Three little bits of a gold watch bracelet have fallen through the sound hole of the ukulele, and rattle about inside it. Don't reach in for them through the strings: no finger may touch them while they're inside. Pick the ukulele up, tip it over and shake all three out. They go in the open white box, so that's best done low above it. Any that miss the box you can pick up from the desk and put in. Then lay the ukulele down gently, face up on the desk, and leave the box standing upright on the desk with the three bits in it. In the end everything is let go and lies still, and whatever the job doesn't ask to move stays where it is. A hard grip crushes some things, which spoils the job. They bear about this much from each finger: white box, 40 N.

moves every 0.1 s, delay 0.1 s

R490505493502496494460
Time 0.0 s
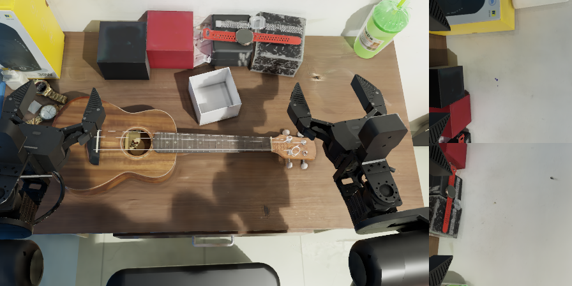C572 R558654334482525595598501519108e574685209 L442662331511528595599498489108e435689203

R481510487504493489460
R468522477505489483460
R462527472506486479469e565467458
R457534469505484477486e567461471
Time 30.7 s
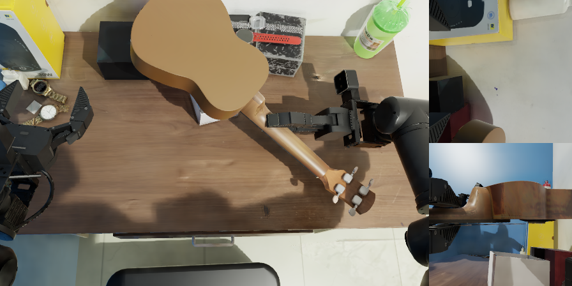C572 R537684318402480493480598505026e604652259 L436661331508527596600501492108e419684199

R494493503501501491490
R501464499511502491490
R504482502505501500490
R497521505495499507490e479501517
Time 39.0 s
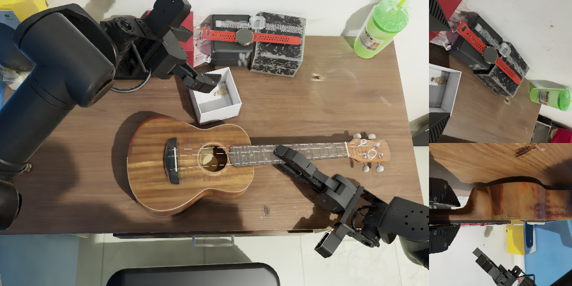C572 R546702309421505561499400507026e630644216 L509678353559572535552499415108e419646271

hold
hold
hold
hold
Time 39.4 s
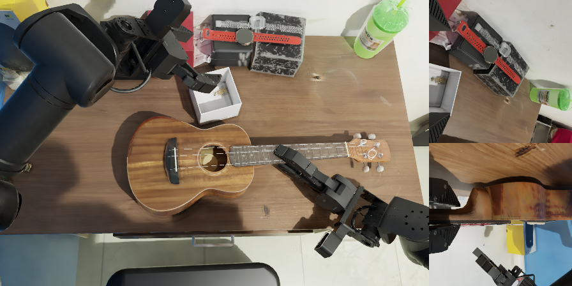C572 R546702309421505561499400507026e630644216 L509678353559572535552499415108e419647271

R500502500493500501534 L494497494503494497500
R499504500485501501534 L488495489505489494500
R500504499483501501530 L482494480506483490500
R500505498483501501514 L479492477507478487500
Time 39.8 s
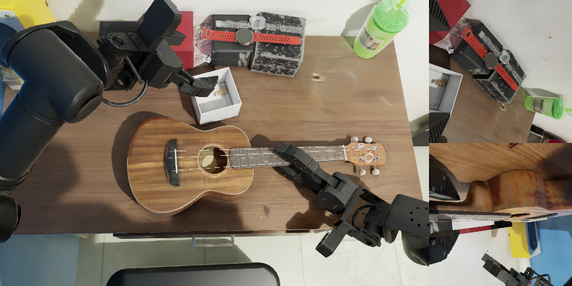C572 R546702309422510561501402517046e631643216 L506677351558569543559501419108e417652267

R502509497483501500500 L477492474507478486500
R502509497483500500500 L476492474507478486500e503548437
R506508485489500499500 L475493474508477486500e502539433
R509505475497500498500 L473494475508476487500
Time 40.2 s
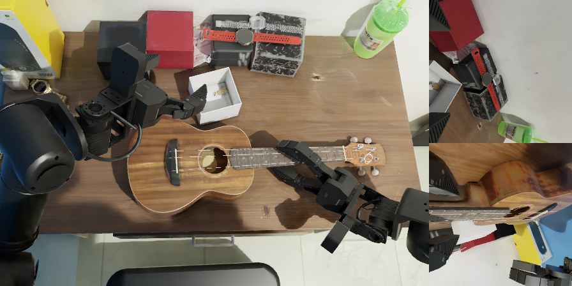C572 R545703309422522558505409540059e632638218 L497672343551552569582496442108e419674245

R515506465498496498500 L479496476506480489500
R519504463498493498500 L483497479505484491500
R524497470498492497500 L488498485503489494500
R525490476498491497500 L494500489501494496500
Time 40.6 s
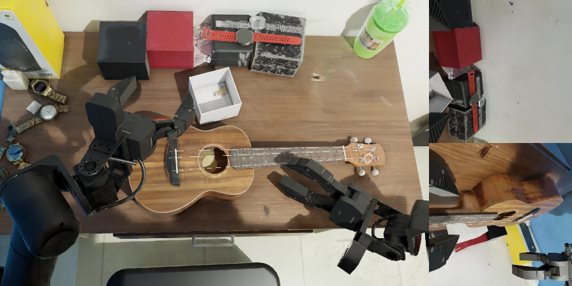C572 R550700297418521554504409541059e636625220 L487669334533536587594486470108e423685219

R520490485498492497500 L497499495501497498500e495500490
R515493491498494497500 L499500497e493498496
R508499496499497498500 L501501498
R505504499
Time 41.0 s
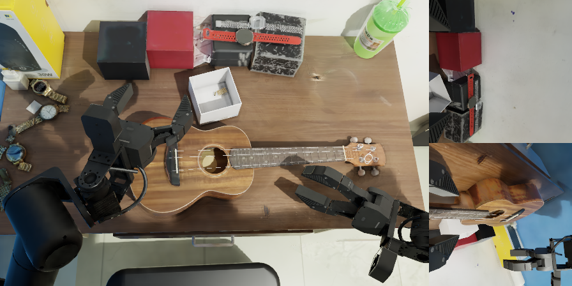C572 R556694291414522545499410543059e637614224 L485669333530534589595484474108e422686215

R503505499
R503505499
R503505499
R503504499
R502503499
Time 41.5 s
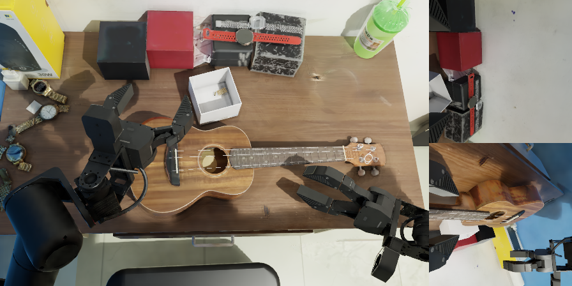C572 R557694291414523545498410543059e637614224 L485669332530534589595484474108e422686214

R501502499
hold
hold
hold
